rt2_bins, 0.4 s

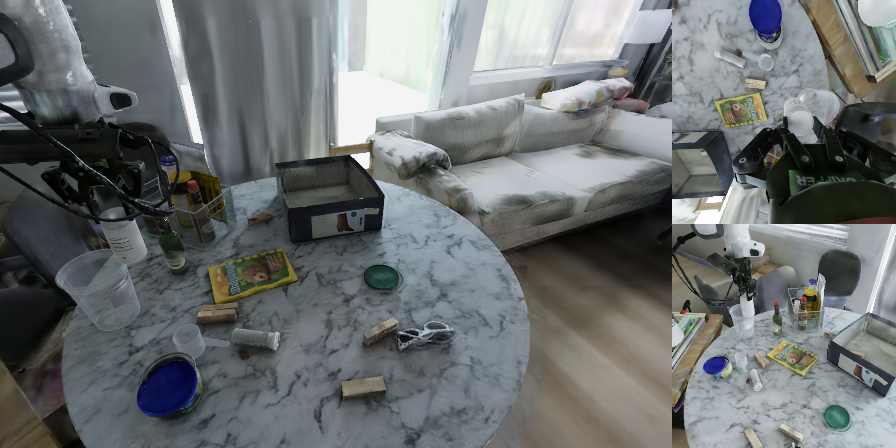R 385 43 257, 0 5 -100, -75 66 3, 47. Camera 216 -545 561, 67 48 -56, 58 -82 0

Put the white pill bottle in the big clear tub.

0 108 157 134 129 126 158 237
